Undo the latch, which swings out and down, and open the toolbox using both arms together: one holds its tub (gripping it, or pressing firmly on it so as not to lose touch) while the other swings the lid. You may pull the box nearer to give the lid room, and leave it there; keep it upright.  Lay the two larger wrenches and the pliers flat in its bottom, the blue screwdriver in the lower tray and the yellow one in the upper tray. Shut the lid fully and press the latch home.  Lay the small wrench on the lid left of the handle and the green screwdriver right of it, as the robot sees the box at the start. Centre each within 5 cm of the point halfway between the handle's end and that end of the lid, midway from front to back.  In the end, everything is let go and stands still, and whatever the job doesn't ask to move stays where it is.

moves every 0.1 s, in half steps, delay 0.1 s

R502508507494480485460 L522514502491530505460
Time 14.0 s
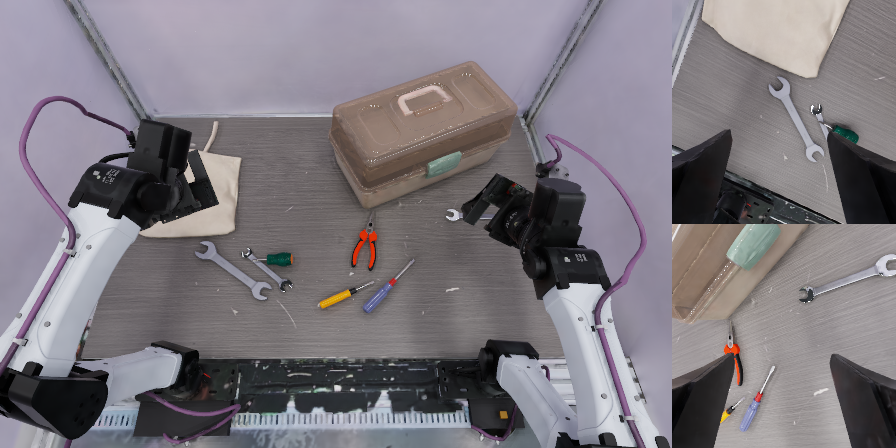C561 R570672350498557582588539475090 L421660349469576557590505543091

R505516514488460473460 L542528505481558511460
R510526526482438461462 L571548507473590512468
R513520535482422455489 L596558514471612511500
R514512544484408455493 L608568518473622509500
R514510547488396457500 L613570517474624508500
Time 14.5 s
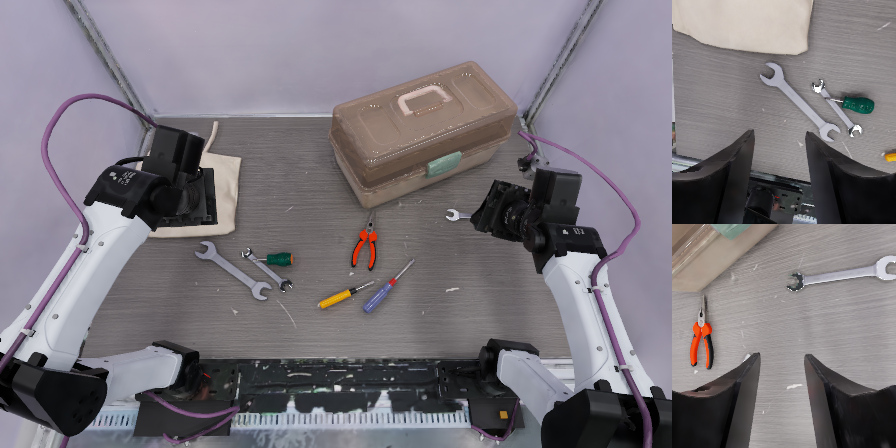C561 R572681353489569571597524492043 L429668347485583553599514506049

R519512548489388459500 L609568513474624508500
R524522547486382459500 L604564513477624507500
R530528543483378457500 L597562509478624508500
R536528541483378457500 L590560504478624508500
R539524538483378457500 L590558502481626508500
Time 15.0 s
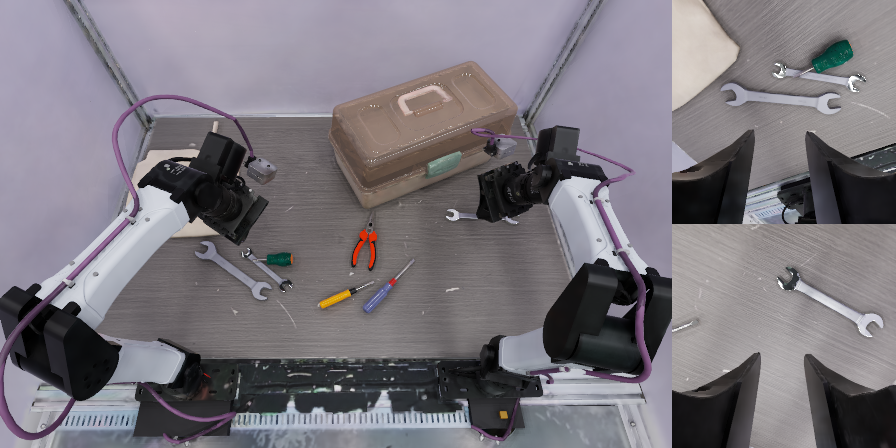C561 R578688363470584546587505548042 L445682347510593534578514439049

R543522533482380458500 L592554503482626504500
R539520528484388462500 L592552506486622499500
R534520524484398465500 L593550507488618493500
R529522518485406471500 L583556511493596489500
R522524517484410475500 L575562515499576489500
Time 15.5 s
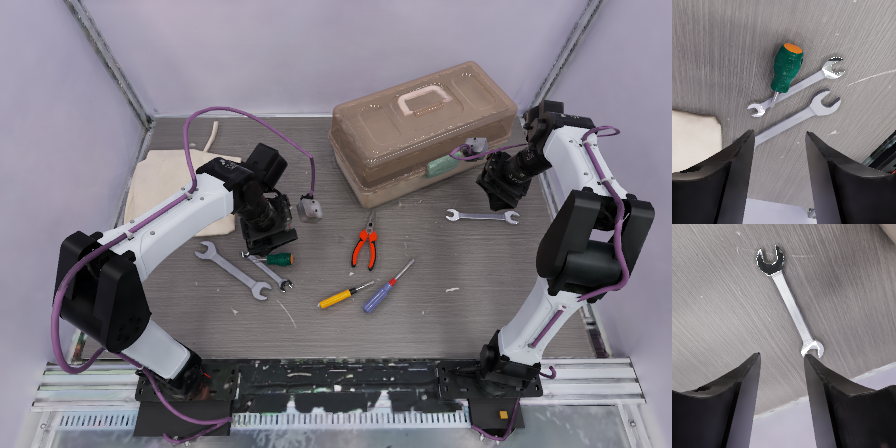C561 R587695373471594518543496590042 L458697346519598507521503402049

R515534519488426480500 L551540512500546490500
R510544520492440484500 L530520503501522493500
R501530508493464492500 L518506496498510493500
R493510502496482499500 L513500493498506493500
R492496501497490500500 L513500493498506493500
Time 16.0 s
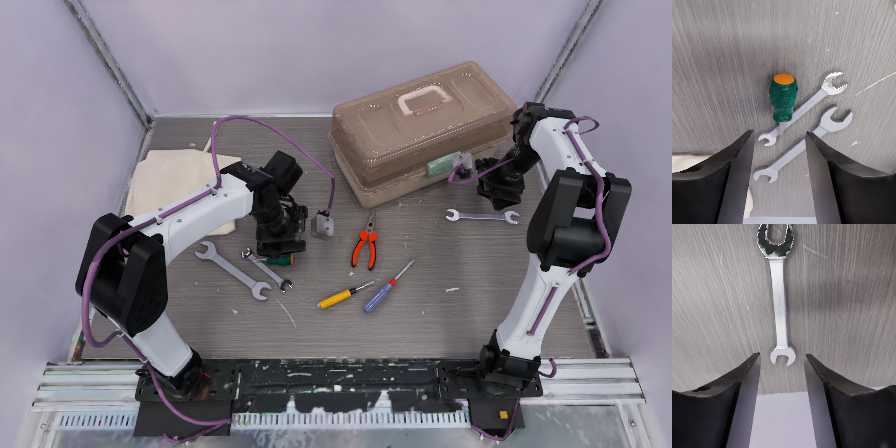C561 R590703377477597503509499600042 L463703347521598501500501400049

R492490501499494502500 L513500493498506493500
R492490501499494502500 L513500493498506493500
R492490501499494502500 L515500494498506493500
R492490501499494502500 L514500495499504494500
R492490501499494502500 L510498497
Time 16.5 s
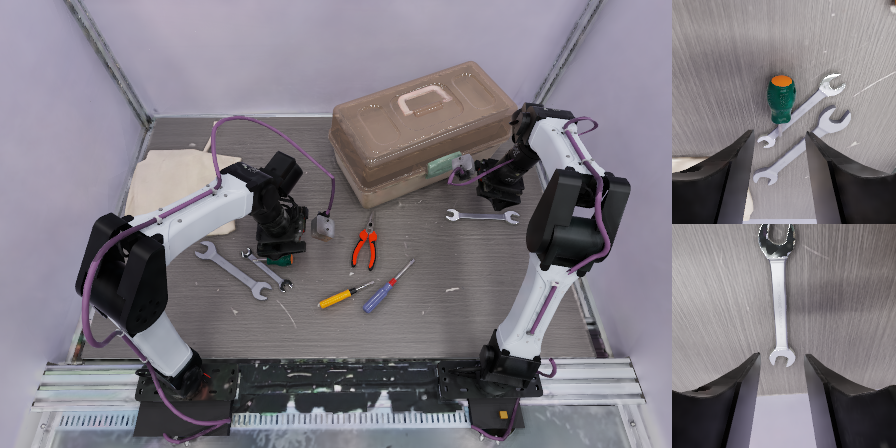C561 R590704377477597503508499600042 L464703347522597500499501400049

R492492501 L507498498
R492494497 L503498500
R495500494
R496502495
hold
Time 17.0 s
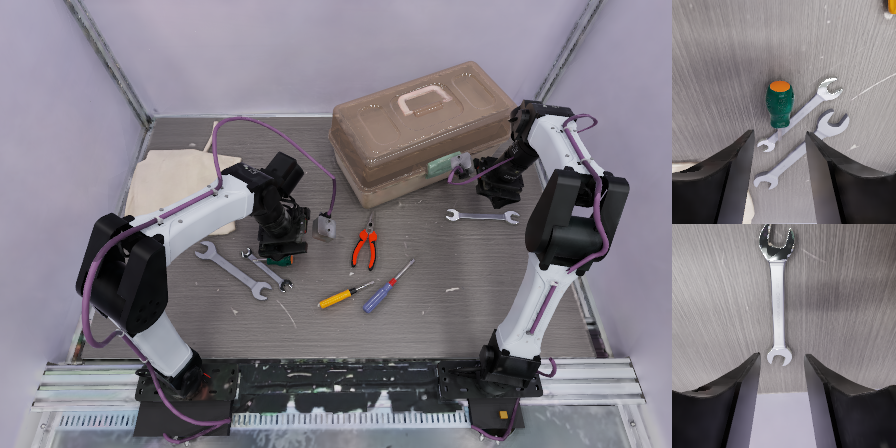C561 R589702377477597502506499600042 L465704346524597500498500400049

hold
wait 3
R493522512507502501500
R484548523513504500500
R484566518510502500500
R486578505
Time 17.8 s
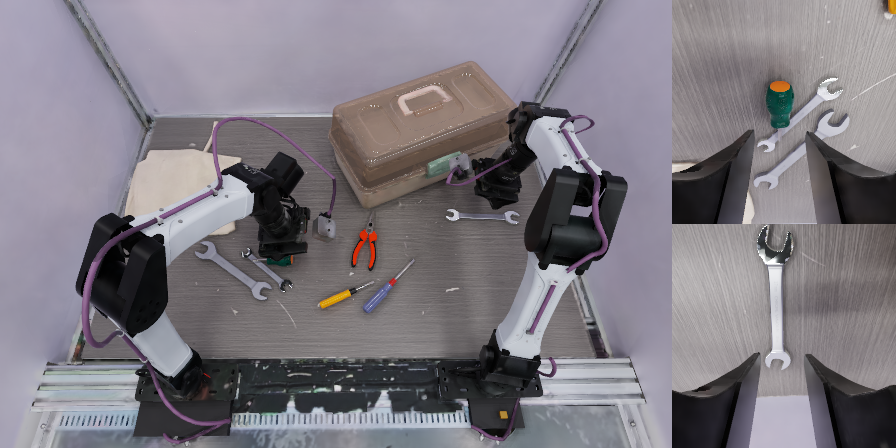C561 R588705378477597503505498600042 L465704346524597500498500400049

R494568501503502500500
R501562496500504500500
R501554496
R502548491497504500500
R502544491
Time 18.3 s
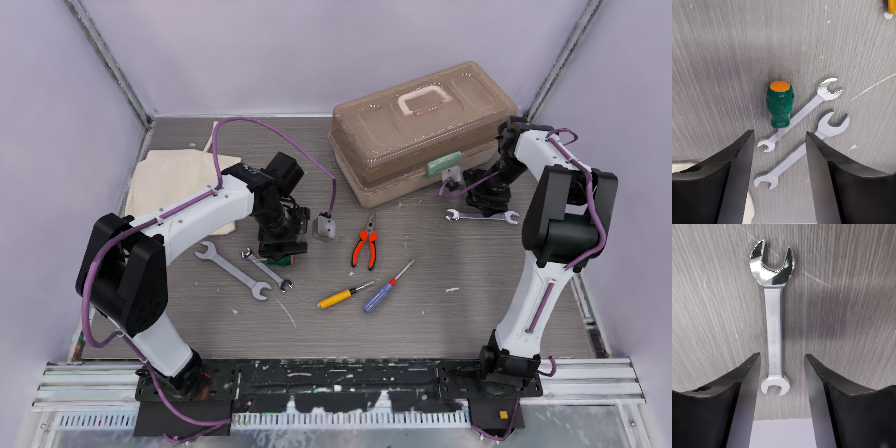C561 R587715379477597504504497600042 L465704346524597500498500400049

R503542492
R503536487
R502530484494504501500
R502522484494504501500
R501520486
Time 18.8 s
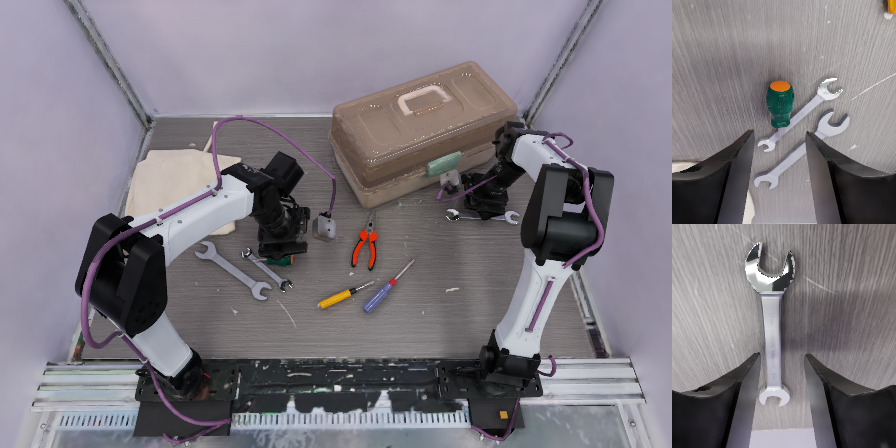C561 R587718379477597504504497600042 L465703347524597500498501400049

R503518487
R503516487
R503516487
R503516487
R501514488
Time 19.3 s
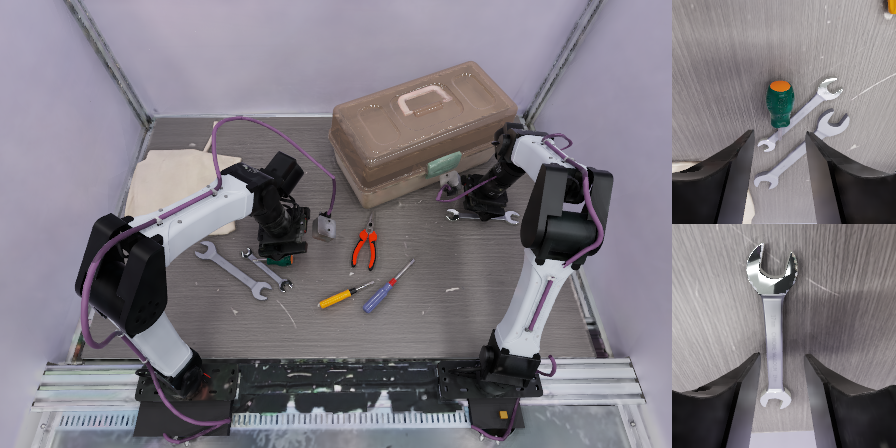C561 R587719378477597503504498600042 L465703347524597500498501400049

R502508494
hold
hold
hold
hold
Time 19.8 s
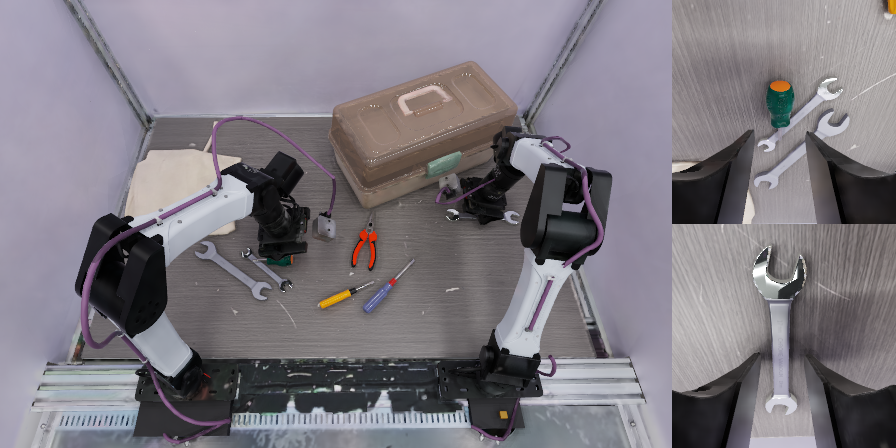C561 R587721377476597502505499600042 L465703347524597500498501400049

R500498500500500500460
R500498500500500500460
R500498500500500500471
R500498500500500500486
R500498500500500500486
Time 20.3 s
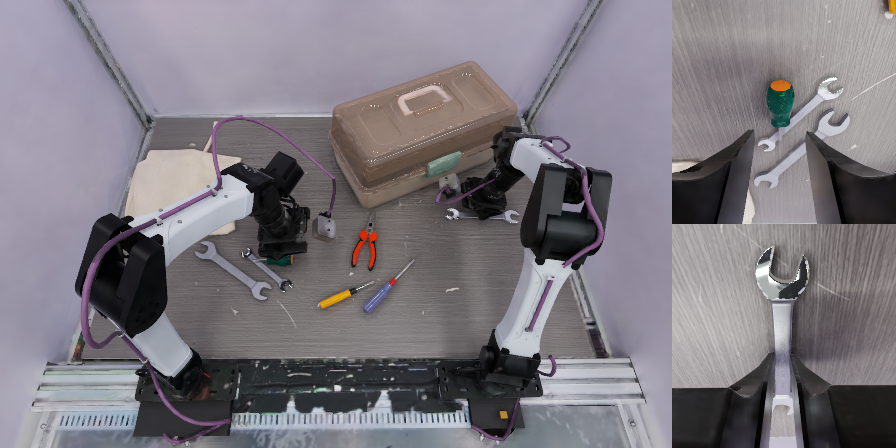C561 R587721377476597502505499600015 L465703347524597500498501400049

R500498500500500500486
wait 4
R497468488496500502490
R496438476490500503490
R505416474492512501490
R515396481497524500490
R542400485510556497490
R566410483516586495490
R590430466515604497490
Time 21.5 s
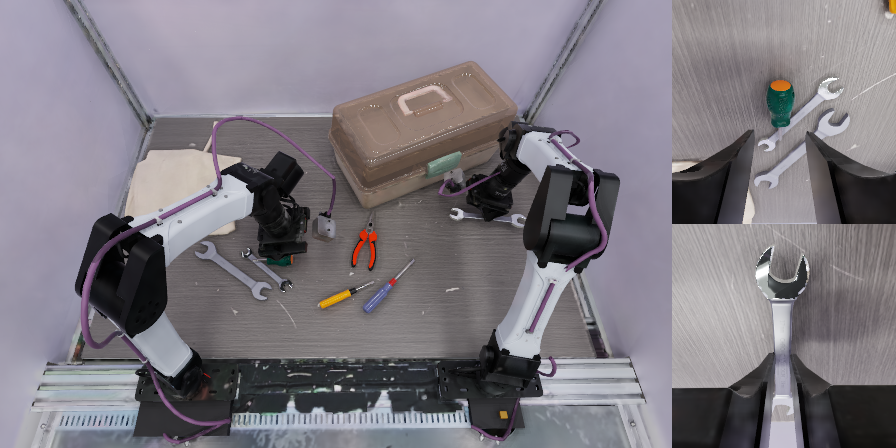C561 R589713372476597499518506598015 L465703347524597500498501400049

R599456448513610500490
R596484451511594499490
R592498460511580496490
R565514492516548492490
R545526514517524491490
